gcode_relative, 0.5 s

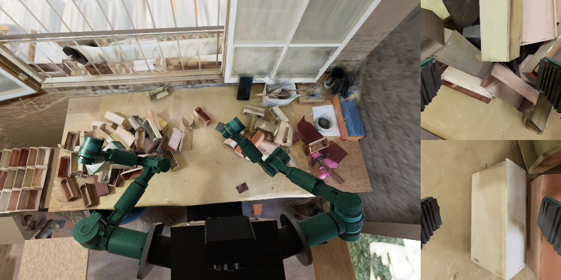R 486 -123 87, 34 -26 -91, -60 -80 0, 80. L 359 476 212, 31 2 -95, 64 -74 19, 80. Camera 66 38 1250, 31 -2 -95, -6 -100 0

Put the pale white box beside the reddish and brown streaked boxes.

T1 G91 G1 X1.6 Y4.1 Z-21.9 A0.6 B-0.4 C-0.6 S79.7
